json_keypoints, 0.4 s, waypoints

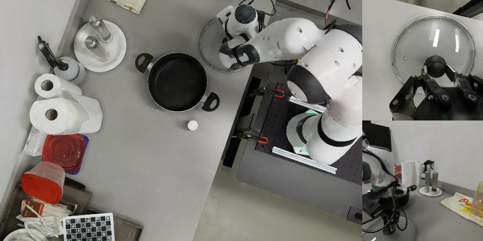R 398 -254 55, 0 0 -100, -21 98 0, 44. Camera 461 186 1487, 1 -4 -100, -94 -34 0
{"arm": {"points": [398.5, -253.4, 175.4, 405.0, -285.4, 55.5, 391.8, -222.6, 55.2]}}

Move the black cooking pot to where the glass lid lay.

{"arm": {"points": [398.8, -253.1, 175.7, 407.0, -295.6, 55.8, 389.3, -211.5, 55.6]}}
